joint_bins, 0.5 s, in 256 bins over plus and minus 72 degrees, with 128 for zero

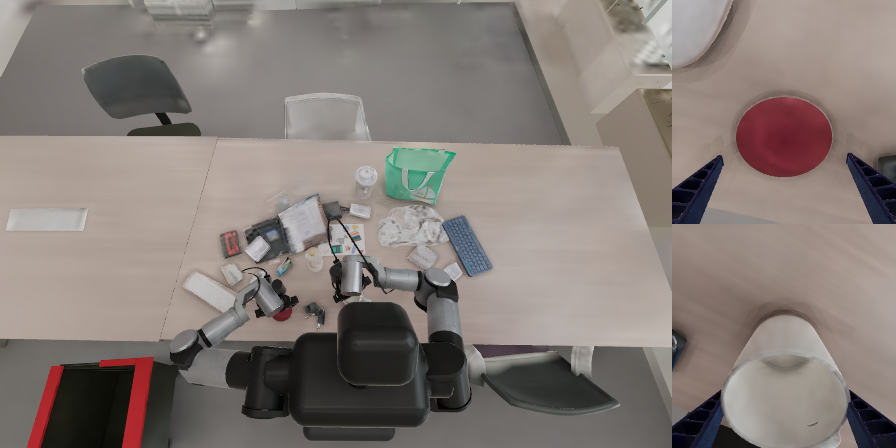R joints -64 -23 63 -104 -60 100 -33, 256 -11 99, 0 0 -100, 50 -87 0, 88. L joints -10 66 -35 -126 51 80 19, 200 280 35, 0 0 -100, 34 -94 0, 102. Camera 66 55 1358, 36 0 -93, 0 -100 0

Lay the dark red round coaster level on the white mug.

128 128 128 128 128 128 128 172 128 127 127 130 127 127 129 255
